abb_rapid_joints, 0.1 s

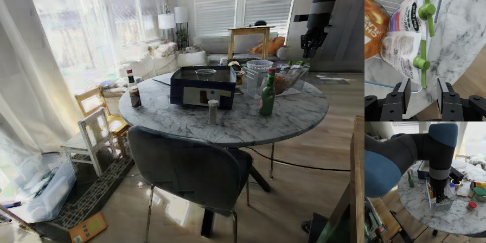R joints -242 -78 104 -117 -90 -34, 372 -416 176, 0 0 -100, -47 -88 0, 30. Camera 277 586 334, 58 -66 -49, -77 -63 -7
MoveAbsJ [-242.1,-77.9,104.3,-116.6,-89.9,-33.8], vmax, fine, tool0;
g_MoveTo 30.2;

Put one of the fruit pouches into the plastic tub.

MoveAbsJ [-242.1,-77.2,104.9,-117.5,-89.9,-33.7], vmax, fine, tool0;
g_MoveTo 30.4;
